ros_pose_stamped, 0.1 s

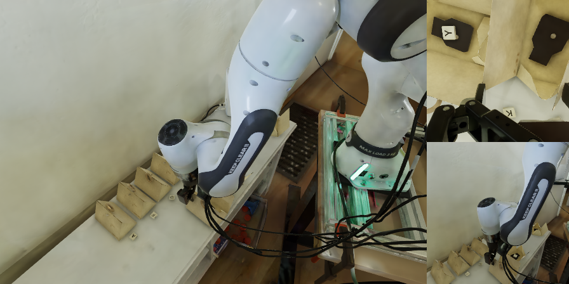R 469 185 59, -4 -21 -98, 23 95 -21, 88. Camera 298 571 764, 19 -64 -75, -96 -29 0
pose: {position: {x: 0.4694, y: 0.1853, z: 0.0585}, orientation: {x: -0.119, y: -0.987, z: 0.105, w: 0.010}}
gripper: {position: 0.0879}

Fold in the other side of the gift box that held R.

pose: {position: {x: 0.4602, y: 0.1800, z: 0.0587}, orientation: {x: -0.114, y: -0.993, z: 0.031, w: 0.005}}
gripper: {position: 0.0881}
